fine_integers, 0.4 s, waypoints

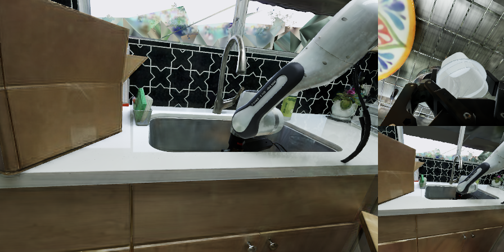R 190 620 79, 6 10 -99, -91 42 -1, 75. Camera -517 424 489, 81 49 -32, 54 -83 10
18951,62007,7867,-16352,25536,822,7498

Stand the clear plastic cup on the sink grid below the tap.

19172,62413,6549,-16177,25594,1116,3468
